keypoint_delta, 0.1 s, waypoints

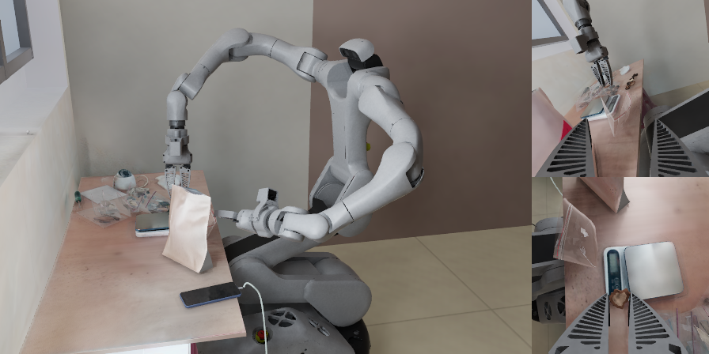R -312 741 1828, 0 96 -26, -100 -2 -7, 32. L -106 715 1580, -54 32 78, 81 46 37, 103. Base. Camera 834, 0 34 94, 100 0 0

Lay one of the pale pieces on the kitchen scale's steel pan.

R489502493495501500505501501 L500499501503505500496501496
